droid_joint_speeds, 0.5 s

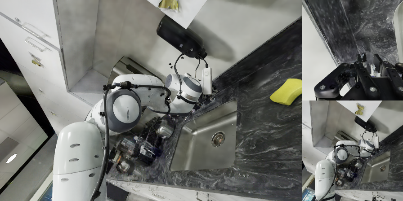R joints -15 54 17 -88 -40 172 -41, 821 48 93, 56 8 -83, -79 37 -49, 31. Camera 125 -447 484, 60 79 -13, 36 -41 -84

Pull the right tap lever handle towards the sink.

[0.19, -0.14, -0.19, -0.22, 0.10, 0.14, 0.46, 0.65]
